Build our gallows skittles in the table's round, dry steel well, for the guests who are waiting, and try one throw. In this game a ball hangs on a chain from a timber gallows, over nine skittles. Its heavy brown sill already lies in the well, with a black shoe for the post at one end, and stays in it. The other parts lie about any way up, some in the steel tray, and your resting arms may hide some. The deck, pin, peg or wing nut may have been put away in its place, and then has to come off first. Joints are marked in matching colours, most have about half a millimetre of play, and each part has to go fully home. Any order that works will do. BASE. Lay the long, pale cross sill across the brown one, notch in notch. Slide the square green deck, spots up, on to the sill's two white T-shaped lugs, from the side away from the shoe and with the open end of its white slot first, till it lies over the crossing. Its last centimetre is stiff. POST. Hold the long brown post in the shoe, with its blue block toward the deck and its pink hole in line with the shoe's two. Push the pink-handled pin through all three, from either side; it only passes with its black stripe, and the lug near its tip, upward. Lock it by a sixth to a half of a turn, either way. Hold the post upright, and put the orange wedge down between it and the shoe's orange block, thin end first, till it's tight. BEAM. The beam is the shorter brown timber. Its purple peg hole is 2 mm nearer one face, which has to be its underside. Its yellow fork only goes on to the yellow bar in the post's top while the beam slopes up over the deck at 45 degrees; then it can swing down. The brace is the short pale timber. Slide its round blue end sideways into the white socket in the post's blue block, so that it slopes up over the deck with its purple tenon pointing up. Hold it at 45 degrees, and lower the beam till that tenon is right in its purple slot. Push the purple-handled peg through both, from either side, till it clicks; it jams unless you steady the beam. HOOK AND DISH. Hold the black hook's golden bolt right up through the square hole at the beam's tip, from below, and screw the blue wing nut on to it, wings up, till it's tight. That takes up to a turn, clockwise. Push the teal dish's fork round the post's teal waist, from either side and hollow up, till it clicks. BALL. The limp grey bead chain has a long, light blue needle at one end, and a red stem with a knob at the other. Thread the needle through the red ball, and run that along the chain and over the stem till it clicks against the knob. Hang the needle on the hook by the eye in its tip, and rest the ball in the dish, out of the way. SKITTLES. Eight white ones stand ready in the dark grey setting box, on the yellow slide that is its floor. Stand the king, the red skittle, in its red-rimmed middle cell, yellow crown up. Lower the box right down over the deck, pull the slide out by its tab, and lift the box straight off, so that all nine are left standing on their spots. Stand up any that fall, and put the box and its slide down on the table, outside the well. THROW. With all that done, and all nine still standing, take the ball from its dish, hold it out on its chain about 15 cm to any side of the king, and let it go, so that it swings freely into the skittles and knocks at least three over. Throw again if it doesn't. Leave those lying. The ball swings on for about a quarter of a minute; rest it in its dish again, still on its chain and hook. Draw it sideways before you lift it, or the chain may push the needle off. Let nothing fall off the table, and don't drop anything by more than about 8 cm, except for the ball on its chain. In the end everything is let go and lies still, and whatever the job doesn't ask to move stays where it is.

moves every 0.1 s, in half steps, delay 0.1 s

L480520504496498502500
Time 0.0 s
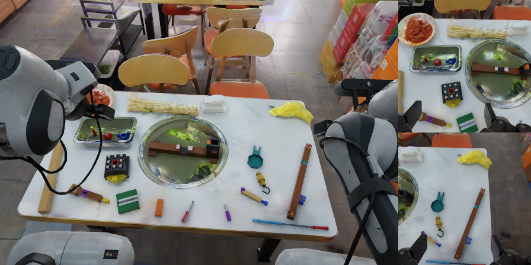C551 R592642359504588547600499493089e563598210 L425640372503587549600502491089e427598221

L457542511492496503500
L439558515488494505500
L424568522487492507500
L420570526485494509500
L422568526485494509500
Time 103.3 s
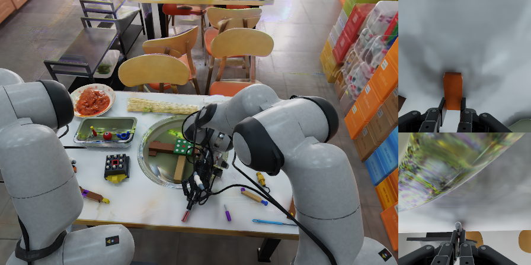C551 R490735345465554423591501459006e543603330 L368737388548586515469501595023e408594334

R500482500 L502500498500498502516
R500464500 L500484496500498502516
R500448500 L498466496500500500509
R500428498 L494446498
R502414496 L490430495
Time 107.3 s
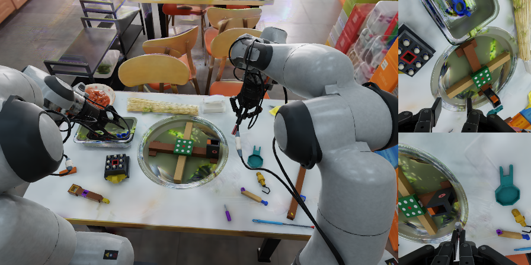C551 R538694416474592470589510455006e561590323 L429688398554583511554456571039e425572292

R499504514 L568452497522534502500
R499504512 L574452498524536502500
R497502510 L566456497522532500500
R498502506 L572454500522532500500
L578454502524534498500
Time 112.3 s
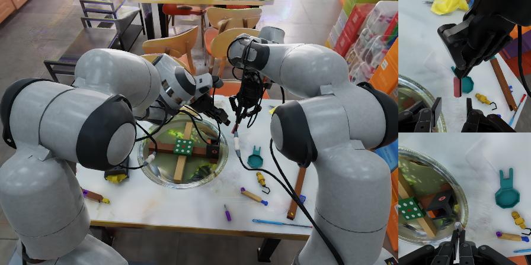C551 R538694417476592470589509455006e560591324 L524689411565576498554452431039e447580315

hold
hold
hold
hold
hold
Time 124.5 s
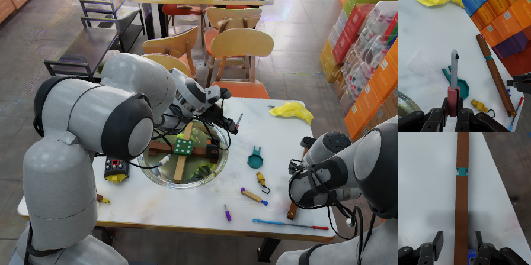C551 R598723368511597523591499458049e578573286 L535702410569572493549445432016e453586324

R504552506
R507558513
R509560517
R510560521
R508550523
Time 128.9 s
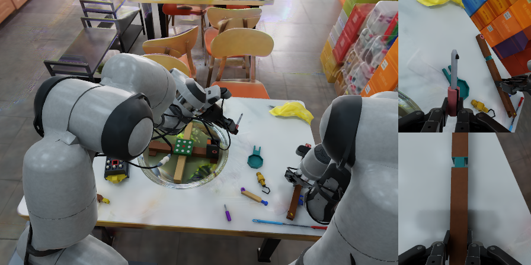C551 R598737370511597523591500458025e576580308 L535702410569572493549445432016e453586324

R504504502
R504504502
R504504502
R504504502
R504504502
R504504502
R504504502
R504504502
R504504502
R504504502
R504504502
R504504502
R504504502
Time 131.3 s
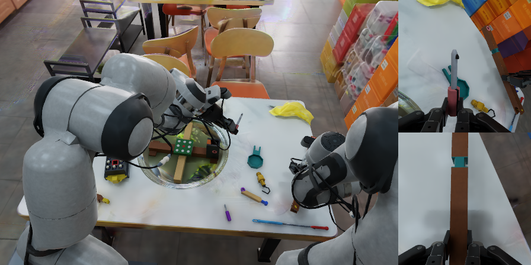C551 R601728372512597523590500456025e579575294 L535702410569572493549445432016e453586324

R487480481
R489476487
R492474495
R496476502
R500484504
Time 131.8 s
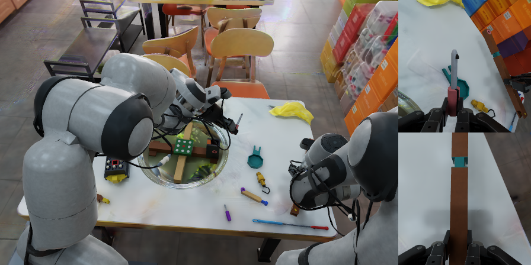C551 R599725370511597523591500458025e579574290 L535702410569572493549445432016e453586324

R502492504
hold
R502506504
R502508504
R500508504
R500508504
R500508504
R500508504
R500506504
R502506504
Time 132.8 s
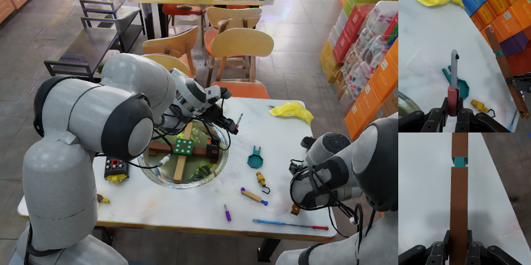C551 R599724369511597523591500458025e578573288 L535702410569572493549445432016e453586324

R502504506
R501502508
R501500508
R501498508
R500498506
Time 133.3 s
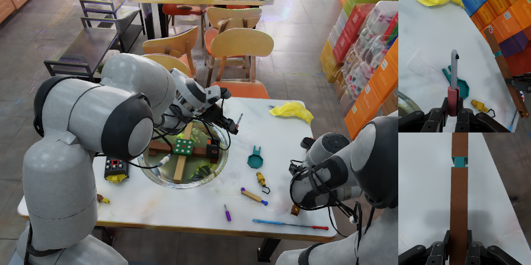C551 R599725370511597523591500458025e578573289 L535702410569572493549445432016e453586324

hold
hold
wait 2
R494472506496490496490 L479504480490492503490
R489444513493478489490 L457508461480486504490
R489428515491474487490 L444510447475482506490
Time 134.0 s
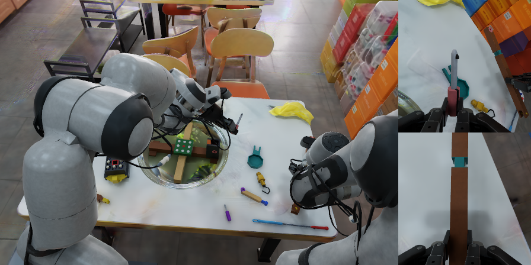C551 R599724371512597522592498461025e578573287 L534702409569572492551444435016e452586324

R487412515489470485490 L431516432473482506490
R485404509491468485490 L428520422471480506490
R484404505491468487490 L426522416469480506490
R482408503491466487490 L433530414469480506490
R482414501489466487490 L436536415470480504490
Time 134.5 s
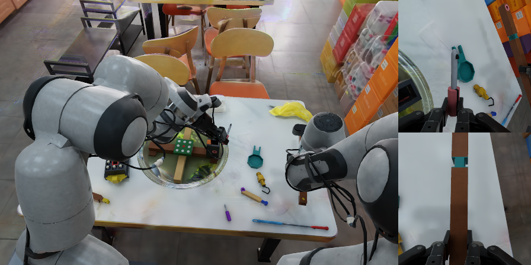C551 R596711376517596520597487480025e576571278 L523710399567574489561438451016e450584322

R482418501489466487490 L442540417470480504490
R482422501489466487490 L446546420470480504490
R480424500489466487490 L450548422472480504490
R480426498489466487490 L454550424472480504490
R480426498489464485490 L457558428470480504490
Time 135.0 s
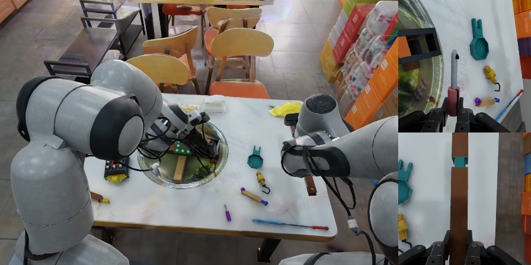C551 R593698379523596518597476503025e575571268 L514722385566574484568433471016e449584322

R480424500489462485490 L461566433467478505490
R484432499491466485490 L470562445469480506490
R482428499491462483490 L485550483478486504490
R480424498490456479490 L501536518486490501490
R480420500490452475490 L506520529492494499490
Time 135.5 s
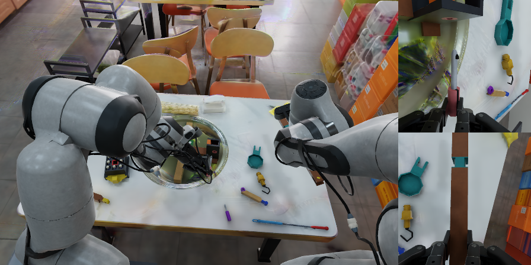C551 R588689382527595519592469524025e575571264 L510731378565574480572433486016e449585325

R478418502490450473490 L506510527496496498490
R478420502492448473490 L503506514
R480424502492448473490 L500502504
R480428502492448471490
R480432502492448469490
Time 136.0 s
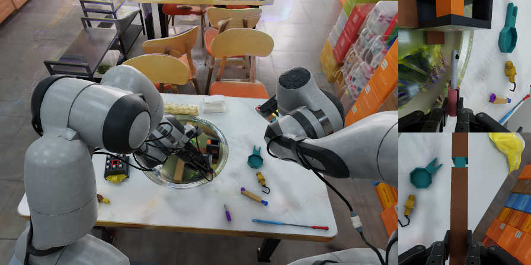C551 R581677385533591524575459552025e576572260 L511732382565574480573432486016e450588327

R478434504492448469490
R478436504494450469490
R478438504494450469490
R477440506497450468490e499506464
R475444506497450466490e499506466
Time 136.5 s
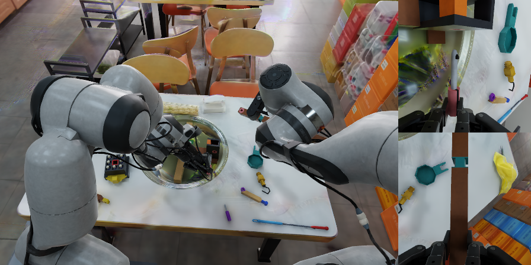C551 R574669388539586533547451573025e576572257 L510732382566573480572432488016e450588328

R473444506499450466490
R475446508499452466490
R473448512501452466490
R469450514503452466490
R465452517503450466490
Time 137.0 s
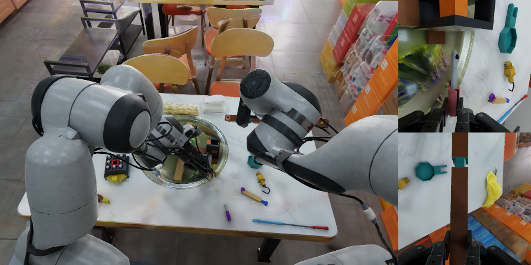C551 R564662392543578546510445583025e575573255 L510732382566573480572432488016e450588328

R463456517503450464490
R463456517503452464490
R463460517505452464490
R461462517505454464490
R458466519505454462490
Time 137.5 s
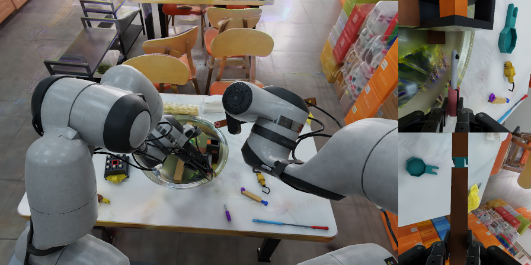C551 R555656397541568561475444579025e574573255 L510732382566573480572432488016e450588328

R456472519505454460490
R454478520505456460490
R452484520505456460490
R452490524505458458490
R450492526505458458490
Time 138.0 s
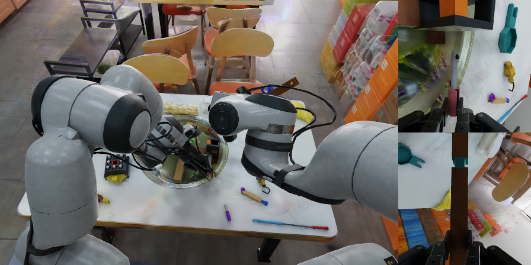C551 R545652401537556574445449566025e573572256 L510732382566573480572432488016e450588328

R450492528505460456490
R447492530507460456490
R447490536507460456490
R445490540509462457490
R444494544509464457490
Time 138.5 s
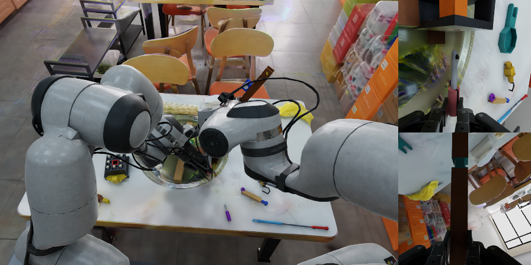C551 R533653404529544585419464547025e570572260 L511732382566573480572432488016e450588328

R444496546510464455490
R444500548510466455490
R446502548512468455490
R452506548514470455490
R460506545513474457490
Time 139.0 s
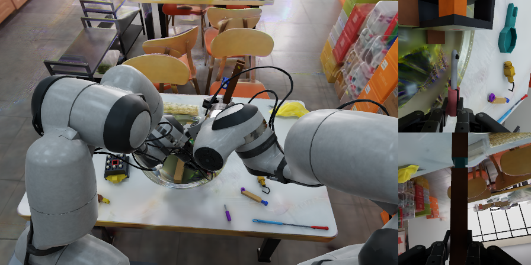C551 R521655410518533593404485524025e566571268 L511732382566573480572432488016e450588328

R471506540511480465490
R484508531508488477490
R496506524507494485490
R503502518507498489490
R505500516507498492490
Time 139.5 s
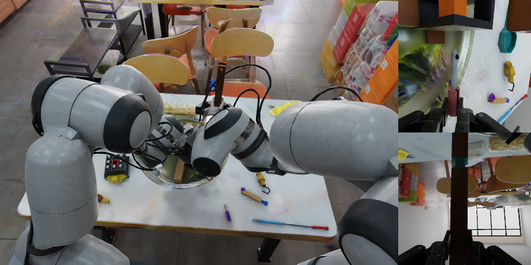C551 R517660413514529595401498515025e564571276 L511732382566573480572432488016e450588328

R505500514506500494490
R505500514506500496490
R505502514508500497490
R505496514508500499490
R507492515508500499490
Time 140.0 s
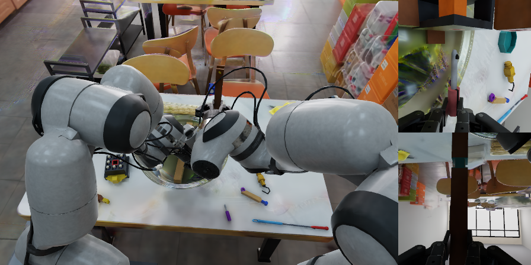C551 R516664414514529595401499515025e563572278 L511732382566573480572432488016e450588328

R507488513506500498490
R507482513508500499490
R507482513508500499490
R507482513508500499490
R505486510
